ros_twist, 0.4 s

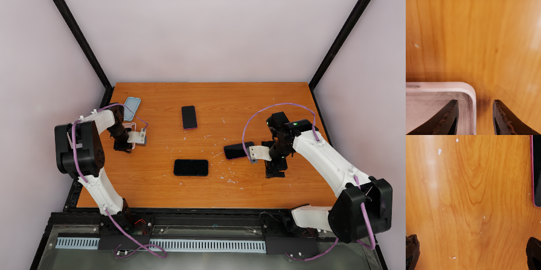R 204 -227 120, -1 13 -99, 100 -1 -1, 87. L 325 361 23, -2 0 -100, -99 -13 2, 28. Camera -115 2 857, 52 2 -85, 1 -100 -2

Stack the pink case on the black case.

right_twist: {linear: {x: 0.000, y: 0.000, z: 0.000}, angular: {x: 0.00, y: 0.00, z: 0.00}}
right_gripper: {position: 0.089}
left_twist: {linear: {x: 0.000, y: 0.001, z: 0.001}, angular: {x: 0.00, y: 0.00, z: 0.00}}
left_gripper: {position: 0.025}
